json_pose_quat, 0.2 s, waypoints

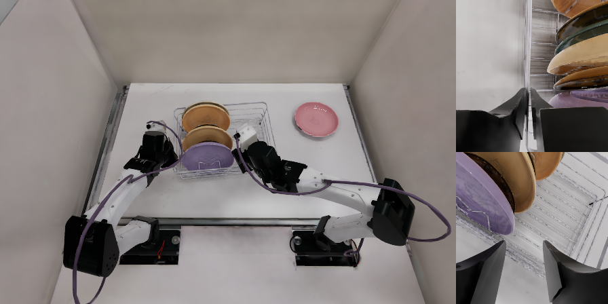R 261 -21 185, 76 46 -47, 58 -80 16, 45. L 288 238 111, 71 -10 -69, 14 -95 27, 5. Camera -170 26 940, 50 1 -87, 1 -100 0
{"right": {"position": [0.261, -0.021, 0.185], "rotation": [0.093, -0.801, -0.302, -0.509], "gripper": 0.045}, "left": {"position": [0.288, 0.238, 0.111], "rotation": [0.101, 0.913, 0.117, 0.378], "gripper": 0.005}}

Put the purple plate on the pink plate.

{"right": {"position": [0.261, -0.004, 0.195], "rotation": [0.062, -0.766, -0.354, -0.533], "gripper": 0.046}, "left": {"gripper": 0.000}}
